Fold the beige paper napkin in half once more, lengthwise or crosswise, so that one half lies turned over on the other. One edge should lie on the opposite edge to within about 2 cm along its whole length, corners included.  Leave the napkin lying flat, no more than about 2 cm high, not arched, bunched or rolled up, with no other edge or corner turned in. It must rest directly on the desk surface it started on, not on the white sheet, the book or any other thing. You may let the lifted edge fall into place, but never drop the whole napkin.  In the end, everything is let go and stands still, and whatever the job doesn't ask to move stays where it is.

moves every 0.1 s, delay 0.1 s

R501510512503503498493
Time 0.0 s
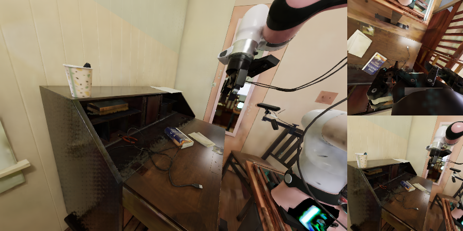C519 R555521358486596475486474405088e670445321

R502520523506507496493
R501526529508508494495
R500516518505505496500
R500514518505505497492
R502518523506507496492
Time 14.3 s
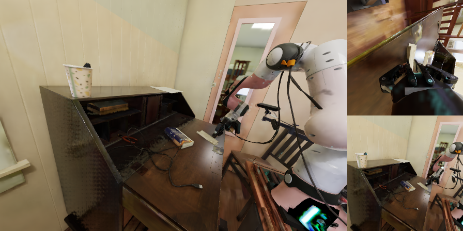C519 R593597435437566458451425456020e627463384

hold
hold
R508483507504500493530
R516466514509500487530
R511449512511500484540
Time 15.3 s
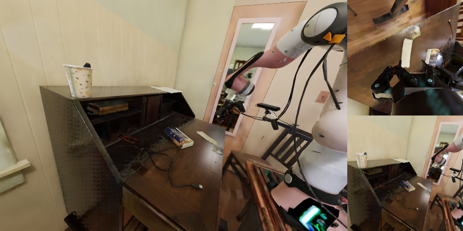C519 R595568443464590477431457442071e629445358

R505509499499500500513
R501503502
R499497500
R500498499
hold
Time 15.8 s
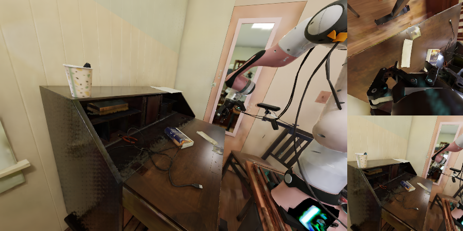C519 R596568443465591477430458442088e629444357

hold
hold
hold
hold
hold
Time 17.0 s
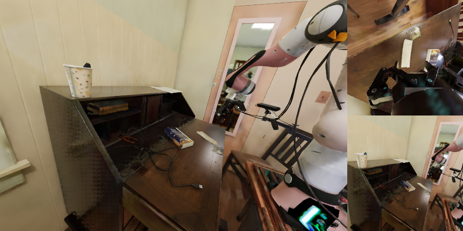C519 R596568443465591477430458442088e629444357

done
